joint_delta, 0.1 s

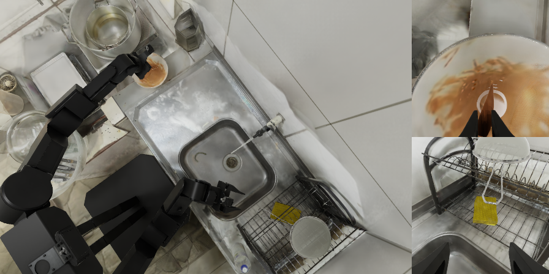R joints -27 -10 16 -87 52 -58 74, 505 -216 355, 58 -75 -31, -79 -61 0, 54. L joints 31 -40 -13 67 40 0 -69, 528 478 204, 43 6 -90, 10 -99 -2, 12. Camera 489 -26 1287, 6 8 -99, 81 -58 0

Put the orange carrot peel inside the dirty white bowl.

R500500500500500500500501 L506523479436496484519488
